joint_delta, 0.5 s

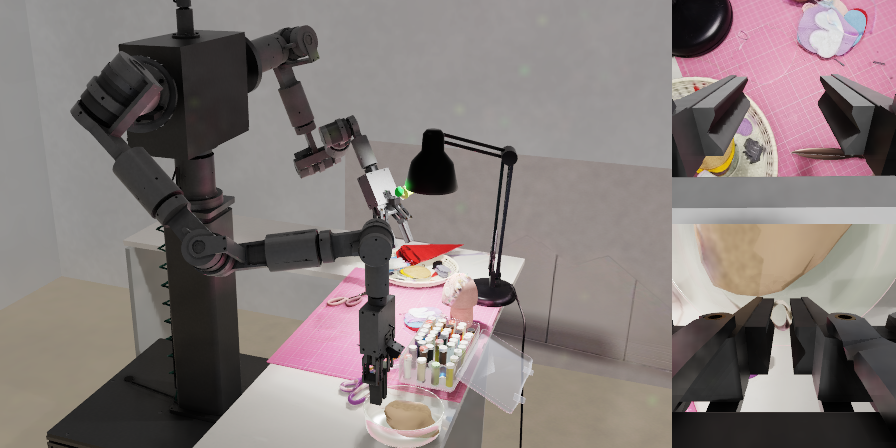R joints 140 -68 -102 -53 32 97 21, 553 -375 60, 3 0 -100, -10 -100 0, 11. L joints 73 85 -53 -116 -2 91 -35, 432 230 153, 48 -24 -84, -45 -90 0, 49. Camera 931 -1680 922, -32 88 -34, 94 34 0

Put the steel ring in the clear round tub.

R491488494543494445498496 L503499500500500500500502
